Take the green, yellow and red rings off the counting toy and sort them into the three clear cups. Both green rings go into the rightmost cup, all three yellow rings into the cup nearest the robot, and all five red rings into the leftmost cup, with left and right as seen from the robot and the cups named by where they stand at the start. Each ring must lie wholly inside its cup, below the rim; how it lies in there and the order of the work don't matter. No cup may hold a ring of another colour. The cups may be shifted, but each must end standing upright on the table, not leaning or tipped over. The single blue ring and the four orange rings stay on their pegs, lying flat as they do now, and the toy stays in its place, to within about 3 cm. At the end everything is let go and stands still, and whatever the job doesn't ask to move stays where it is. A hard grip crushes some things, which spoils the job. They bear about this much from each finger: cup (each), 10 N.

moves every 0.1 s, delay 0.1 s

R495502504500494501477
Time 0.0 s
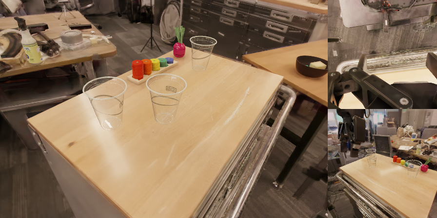C538 R595525352529595484430509429087e651427275

R491504508499488503477
R477510520499480504480
R465515531499475505489
R451521546498470506500
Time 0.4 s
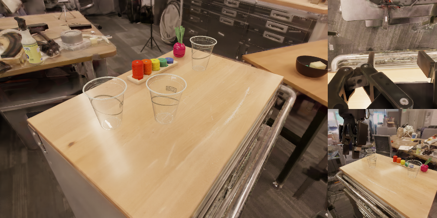C538 R592526354527595487438507422065e649427277

R440525557498467506500
R434528565497464506500
R431530568497462505500
R429530570497460505500
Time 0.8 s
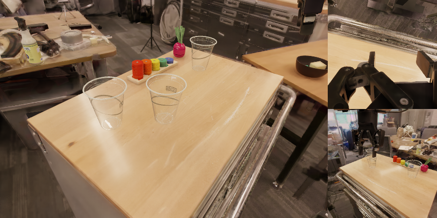C538 R576533366522597494466502406064e639427289

R428530570497459506500
R427530570497459507500
R426529569497459507500
R425529567496459508500
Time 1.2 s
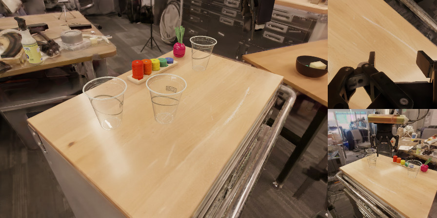C538 R556541384518598500506499400064e622431304

R423529566496460508500
R422530566496461509500
R421531567496463509500
R422533568496466509500
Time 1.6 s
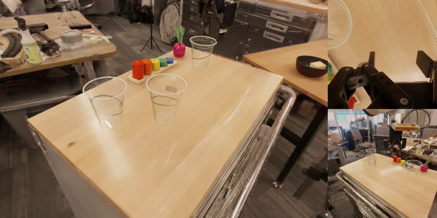C538 R536550400511599502545497411064e607442318

R423534568496468508500
R428535563496472507500
R434534556495475506500
R445530547496483505500
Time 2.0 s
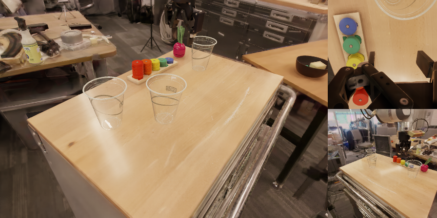C538 R517560416505600503570499429064e595460332

R452524542498490505500
R461509536500495506500
R470499528501497505500
R480493518500498504500
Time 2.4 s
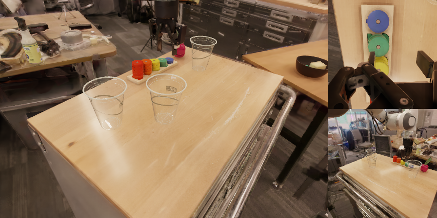C538 R506571424503600500577498437064e587482341

R488495509499499503500
R491497504
R494498501
R495497500
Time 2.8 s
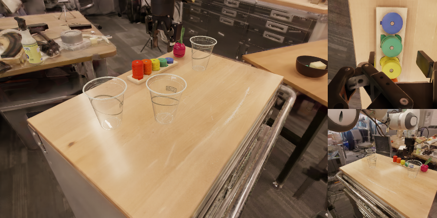C538 R503570428501600502577500437064e586490342

R496497499
R496496499
R497497500
R498498500
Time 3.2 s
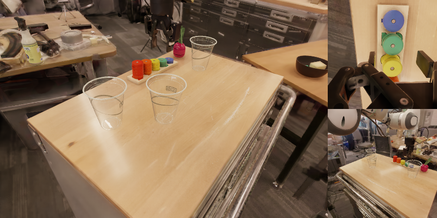C538 R502570427501600500578500437064e585492343

hold
hold
hold
hold
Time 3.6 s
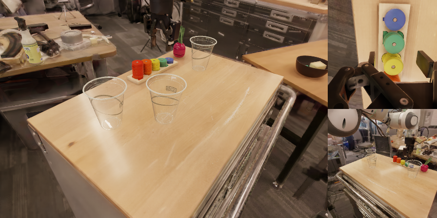C538 R501569427500600500578500438064e585493343

hold
R503505500
R504510500
R505521500
R504531500
R502533501
R500533501
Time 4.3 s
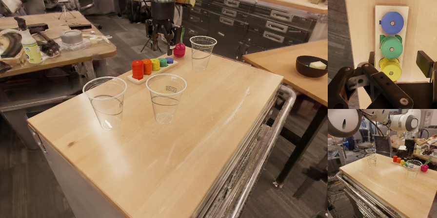C538 R503574427501600499578498437064e586494343

R499524502
R498516502
R497508503
R497503503
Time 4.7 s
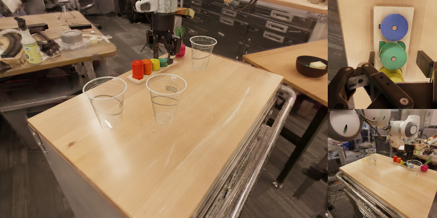C538 R504582427501600498578498437064e586496344

R497501503
R497501503
R498501503
R498501503
R499501502
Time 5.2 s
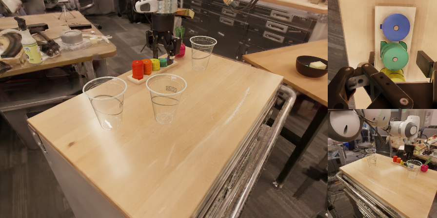C538 R503582427500600499578499437064e586496344

hold
hold
R502498500
R502497499
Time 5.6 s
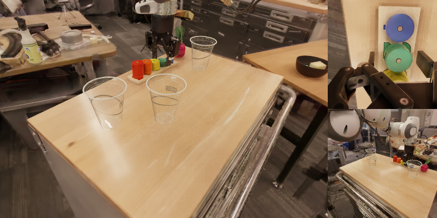C538 R503583428499600500578500437064e586496344

R502497500
R502497500
R502499500
hold
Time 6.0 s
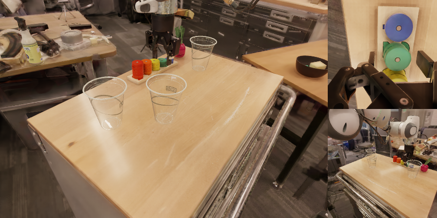C538 R503582428499600500578500437064e586495344

hold
hold
hold
hold
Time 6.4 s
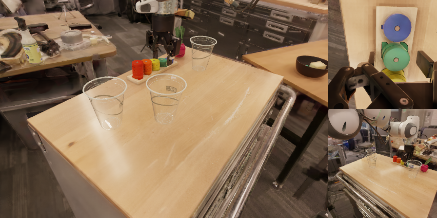C538 R503583427500600500578500437064e586495344

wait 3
R499500500500500500460
R499500500500500500460
R499500500500500500460
R499500500500500500460
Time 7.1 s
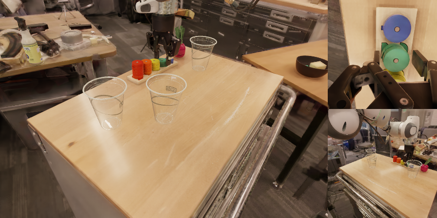C538 R503583427500600500578500438047e586495344

R499500500500500500460
R499500500500500500463
R499500500500500500463
R499500500500500500463
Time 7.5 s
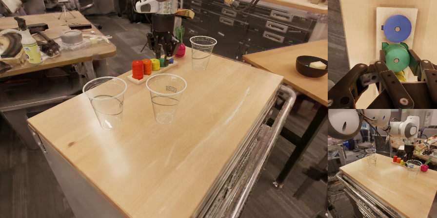C538 R503582428500600500578500438037e586495344

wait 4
R500496499
R501492498
R502485497
R503478497
R504471496
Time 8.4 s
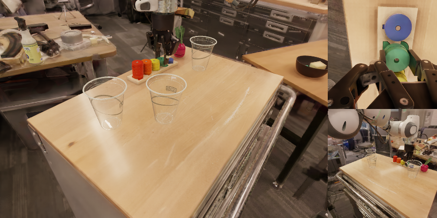C538 R503581428500600500578500438037e586494344

R505467494
R508458493
R510451492
R522442492498500498490
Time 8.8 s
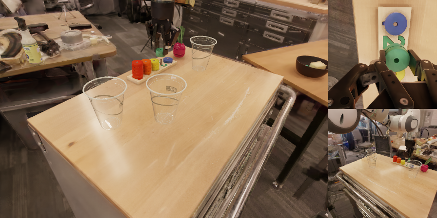C538 R502571429498600502578502438037e587489343

R533436493498500498490
R555443492497500498490
R573451491497500498490
R582469488496499498490
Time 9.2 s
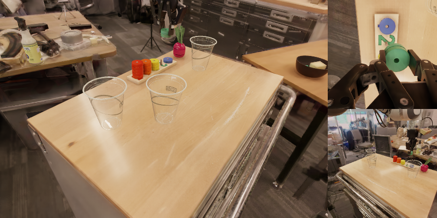C538 R508554431498600503578503437037e591478342

R581482485497499499490
R569494482
R557501481
R540503483
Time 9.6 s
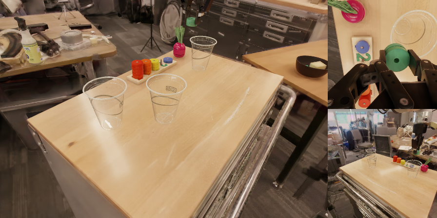C538 R527547433501600502578500438037e601462339

R526502486
R515501489
R508500491
R505500492
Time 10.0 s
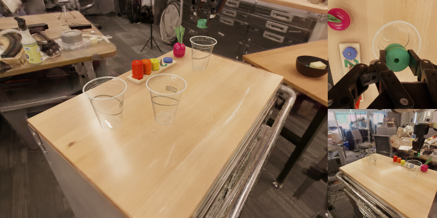C538 R537548431502600501578499438037e605455337

R504500494
R504500494
R503500495
R502500497
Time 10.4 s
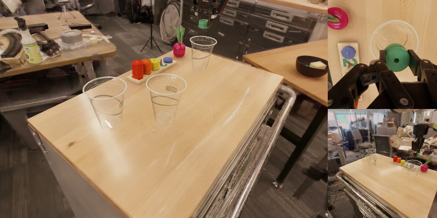C538 R538547430501600501579500438037e606454336

hold
hold
R498501501
R498501501
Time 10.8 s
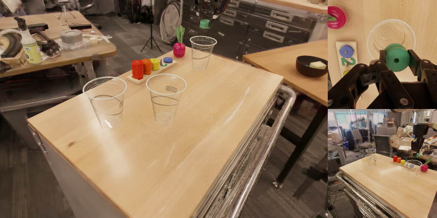C538 R538547429500600500578500438037e607453335

R499501501
R499501502
R499501502
R499501502
R499501502
R499501502
R499501502
R499501502
R499501502
R499501502
R499501502
R499501502
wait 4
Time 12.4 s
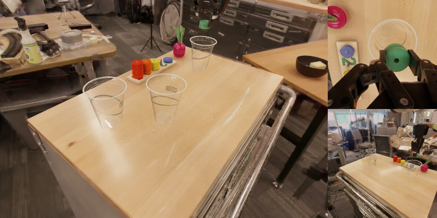C538 R538548429500600500578500438037e607453335

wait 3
R501504499
R502508498
R503520498
R503530498
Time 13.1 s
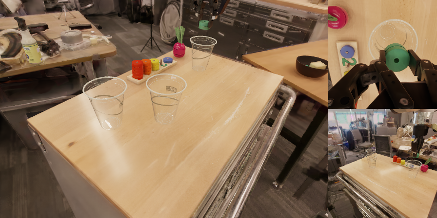C538 R538549429500600500578500438037e607454336

R504539497
R504542497
R503539497
R503534497
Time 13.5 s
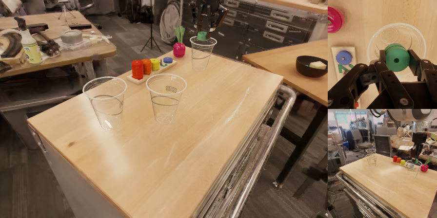C538 R538557429499600500578500438037e606456338

R503526498
R503520498
R504513498
R504509498
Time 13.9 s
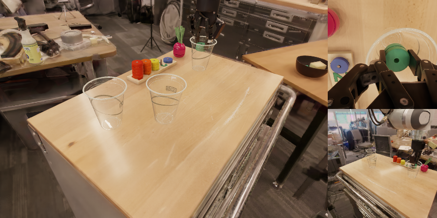C538 R538567429499600499578500438037e604459340

R504505497
R504502497
R504501497
R504501497
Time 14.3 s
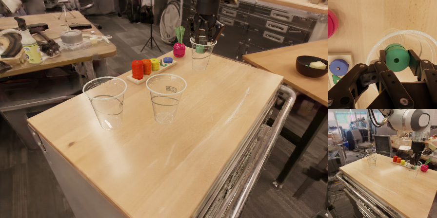C538 R538569429499600499578500438037e604460340

R504501497501500499514
R504501497501500499505
R504500497501500499505
R504499498
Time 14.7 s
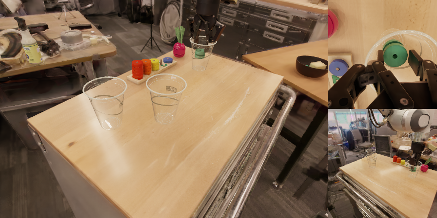C538 R538570429499600499578501438042e604460340

R504498498
R503497498
R503496498
R502497499
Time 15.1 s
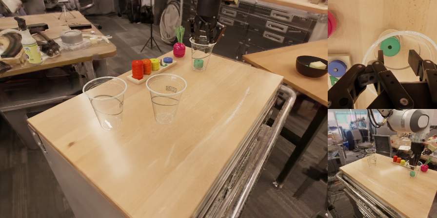C538 R538570429499600500579500438042e604460340

R501498499
hold
hold
hold
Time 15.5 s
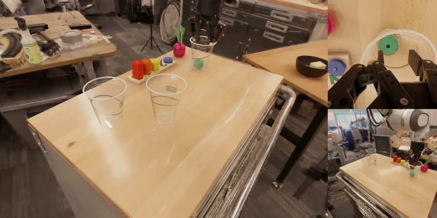C538 R539569429500600500579500438042e605459339

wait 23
R499494501
R499488501
R500471501
R501456499
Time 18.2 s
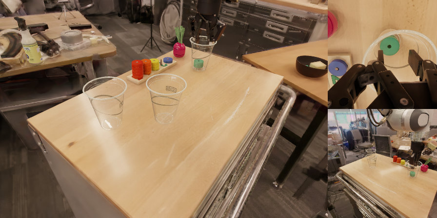C538 R538568430499600501578501438042e605458339

R496447493
R492443486497500498500
R472456476497500498500
R455471468497500498500
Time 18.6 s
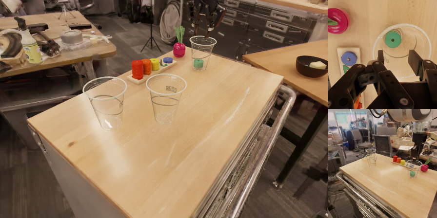C538 R535555431499600502578503438042e605457337

R437486462497500499522
R427495459497500498522
R424500463497500498520
R425502467497501498511
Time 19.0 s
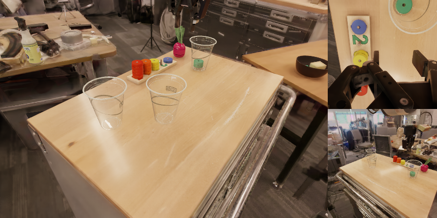C538 R517550419499600502579502438057e599458334

R431502473
R437502477
R446505482
R453509485
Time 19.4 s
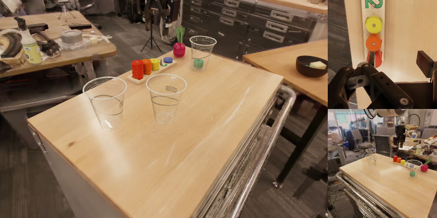C538 R496550409500600502579501438064e588468333

R464524490
R474538494
R485545497
R492545499
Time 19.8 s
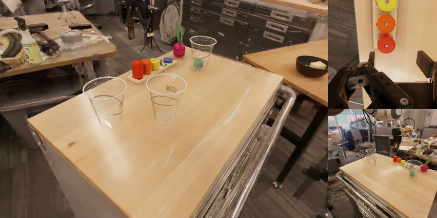C538 R485558404500600501578500438064e581480333

R495536502
R495528502
R495517502
R496510501
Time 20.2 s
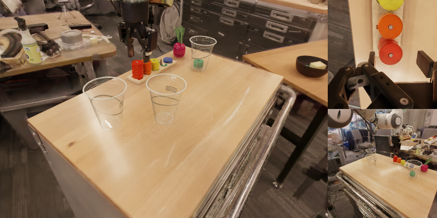C538 R484570404502600500578499438064e579487334

R496503501
R497499501
R497497501
R497497500
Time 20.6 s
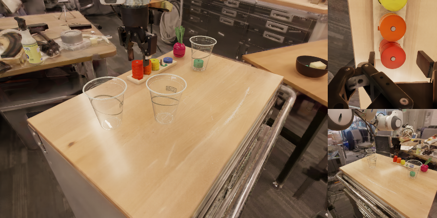C538 R484573404502600500578499438064e579489334

R498498500
R498499500
R498499500
hold
hold
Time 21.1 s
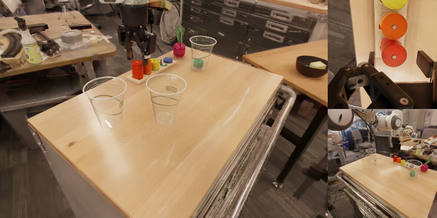C538 R483572404501600500578500438064e579489334

hold
hold
hold
hold
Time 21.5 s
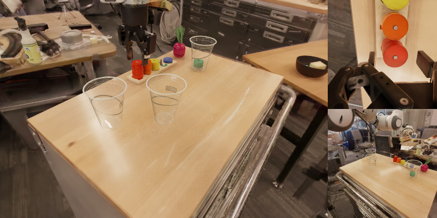C538 R483572405500600500578500437064e579489335

hold
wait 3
R501500499500499500460
R501500499500499500460
R501500499500499500460
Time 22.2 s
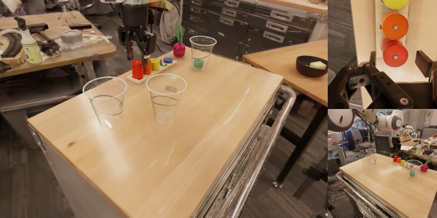C538 R483572404500600500578500437057e579489335

R501500499500499500460
R501500499500499500460
R501500499500500500464
R501500499500500500464
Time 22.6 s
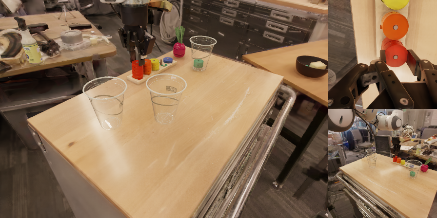C538 R483572404500600500578500437036e579489335

R501500499500500500464
hold
hold
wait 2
R502495499
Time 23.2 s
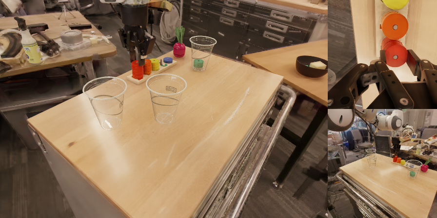C538 R483572404500600500578500437036e579489335

R503491498
R504482498
R504475498
R502464493
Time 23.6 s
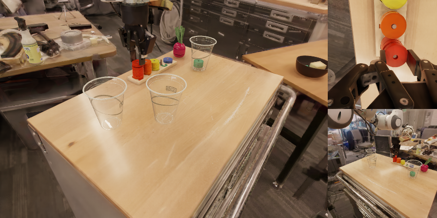C538 R483571404500600500578500438036e579486334

R501457486
R498455466
R495455448
R492462429
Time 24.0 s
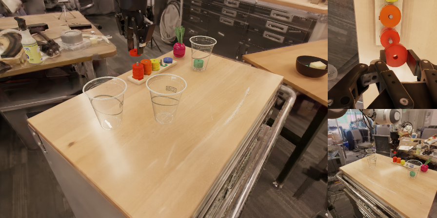C538 R482562402498600501579502438036e581480333

R491469418
R491478413
R491486414
R493491422
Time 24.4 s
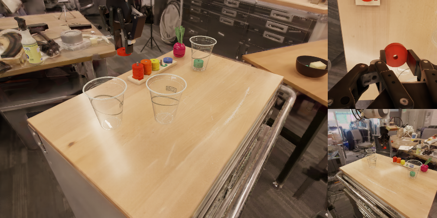C538 R477552376500600499579500439036e583465323

R494494430
R496496445502503500490
R496496457502503500490
R495496474502503500490
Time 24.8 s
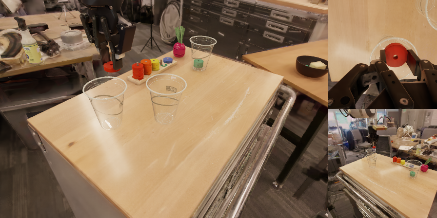C538 R475551353501600499580499440036e584457315

R493495487501503501490
R493495497501503501490
R494496503501503501490
R495496504501503501490
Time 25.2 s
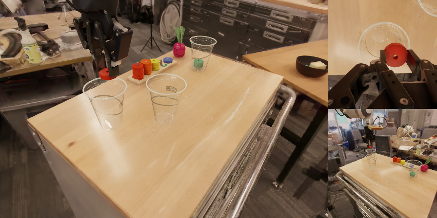C538 R475551347501600499580498440036e585455312

R495496504501503501490
R495496504501503501490
R495496504501503501490
R495496504
R496496504
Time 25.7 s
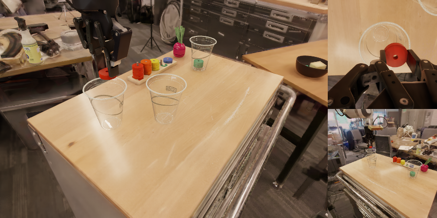C538 R475551347501600499579499438036e585455312

R496497503
R497498502
R499500502
hold
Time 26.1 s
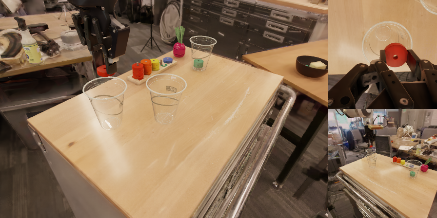C538 R474549347500600500578500437036e585455312

R500502501
R500502500
R500502500
R500502500
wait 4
